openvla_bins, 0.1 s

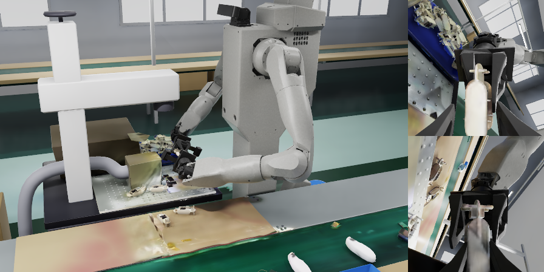R -97 78 1950, 15 40 -91, 43 -85 -30, 21. L -99 92 1926, -16 -30 94, 47 -86 -19, 42. Camera 870, 0 -94 -34

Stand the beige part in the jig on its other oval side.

128 128 128 128 128 128 45 128 128 129 128 128 128 121
